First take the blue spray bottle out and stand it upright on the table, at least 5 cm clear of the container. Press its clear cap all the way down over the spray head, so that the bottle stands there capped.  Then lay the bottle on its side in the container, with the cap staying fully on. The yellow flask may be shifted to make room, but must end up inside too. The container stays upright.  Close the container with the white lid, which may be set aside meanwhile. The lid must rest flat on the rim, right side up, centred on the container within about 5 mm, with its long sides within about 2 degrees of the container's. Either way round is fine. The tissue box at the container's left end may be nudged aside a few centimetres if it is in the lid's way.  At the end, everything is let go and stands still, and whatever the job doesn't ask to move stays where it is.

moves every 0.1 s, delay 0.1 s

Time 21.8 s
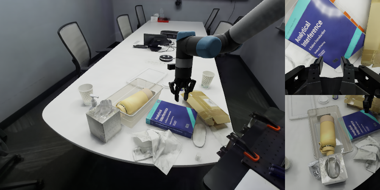C535 R551611399506597478595501531038

R513513422496485498500
R512515423497486498500
R513519425497488499500
R512521426498488498500
R512530442498492499500
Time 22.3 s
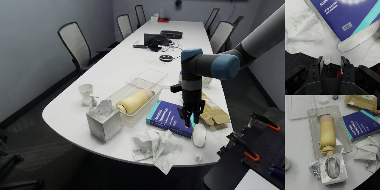C535 R557620361516596475585500552038

R511537455499494499500
R509535476
R506527485
R503514495
R502506497
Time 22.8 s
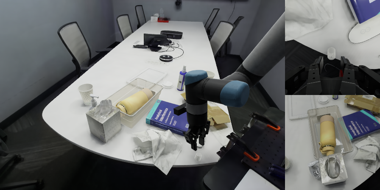C535 R561633349518595475582500557038

hold
hold
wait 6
R501506498
R502512496
R503519494
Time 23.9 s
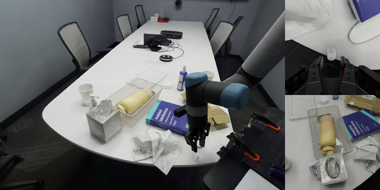C535 R561634348518595475582500557038

R503522494
R503520495
R503517495
R502509497
R501505498
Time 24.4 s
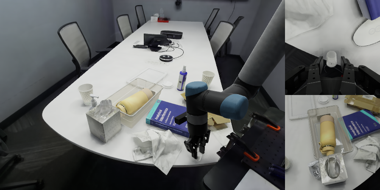C535 R562642346518595475582500557038

hold
hold
R500500500500500500462
R500500500500500500462
R500500500500500500464
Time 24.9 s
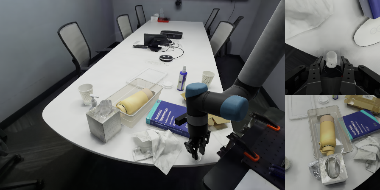C535 R563642346518595475582500557022

R500498500500500500478
R500499500500500500477
R500500500500500500477
hold
hold
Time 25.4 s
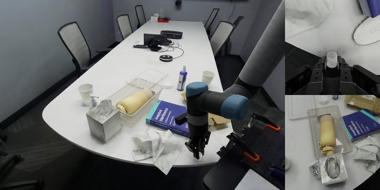C535 R563641346518595475582500557023

hold
R498491503
R496483505
R492463511
R490450515
R490436528500505501490
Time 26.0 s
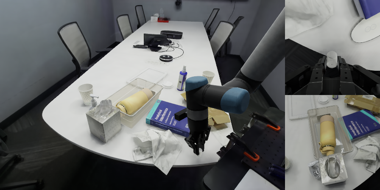C535 R561633347518595474582500557023

R492434539500511501490
R499445558501523501490
R504458569501532500490
R509469578500538500490
R509470578500539500490
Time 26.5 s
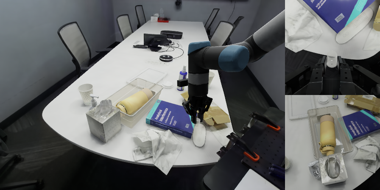C535 R560609369509595471595500530023

R510471578500538500490
R511472578501539500490
R511472578500539500490
R512472578500539500490
R511472578500538500490
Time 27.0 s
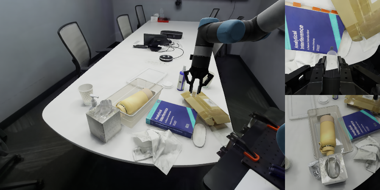C535 R564597404491595471595500470023

R512473579500538500490
R511477579500538500490
R512480580500537500490
R510486582500534500490
R510490583500531500490
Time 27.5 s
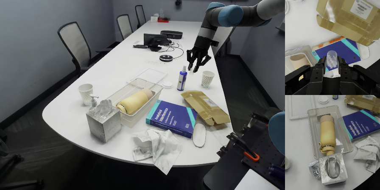C535 R568585443475595483559500419023

R509497583500528500490
R510501583500527500490
R508506576500524500490
R508509569500521500490
R505516543500513500490
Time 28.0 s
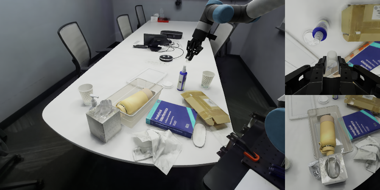C535 R571585475471595493525500403023

R504521523500506500490
R502515505
R502507503
R503501501
R503500501
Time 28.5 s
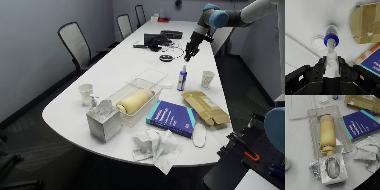C535 R572591484470595495517500402023

R502501501
R502500501
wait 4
R499504501
R497508501
R497511501
R497511500
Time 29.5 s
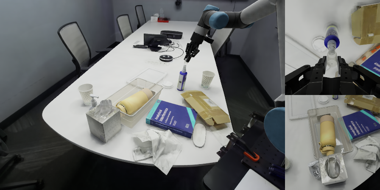C535 R572592484470595495517500401023

R498511499
R498512499
R498514498
R498517498
R498519497
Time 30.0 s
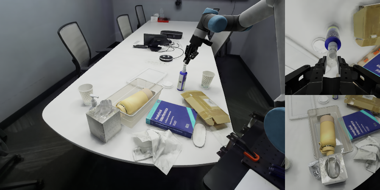C535 R572596485470595496517501401023

R498519498
R498516497
R499513496
R499508496
R499506497
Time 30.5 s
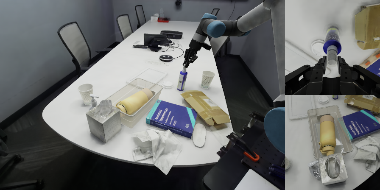C535 R572602484470595495517501401023

R498504498
R498503498
R499503498
R499503498
R499503498
R499503498
R499503498
R499503498
R499502498499500500522
R499502498499500500522
R499502498499500500522
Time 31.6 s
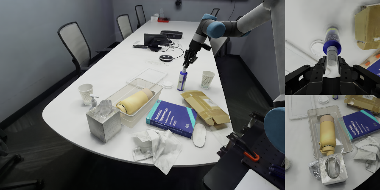C535 R572602484470595495517500401031

R499502499500500500514
R499502499499500504500
R499503499499501508500
R500504499497501516500
R501506500497501521500
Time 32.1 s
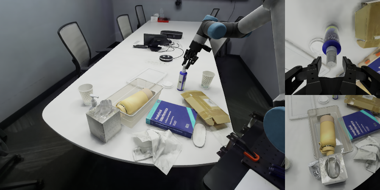C535 R571603484464593494517500401045

R501507501496501529500
R501509500495501533500
R502509500495502536500
R503509500495502536500
R503506502496502532500
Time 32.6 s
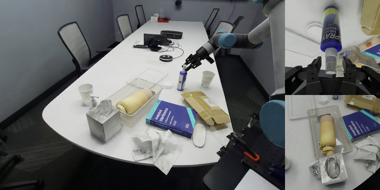C535 R571607484422561489514500401045

R502505502496501528500
R502504502498501520500
R502503502498501514500
R502501502500500506500
R502499502
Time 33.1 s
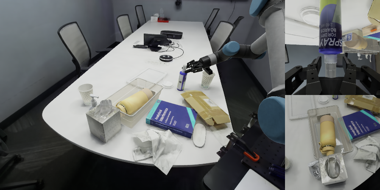C535 R571610484407534487513499401045

R502499502
R502498502
R502498502
R502498502
R501498501
R501498501
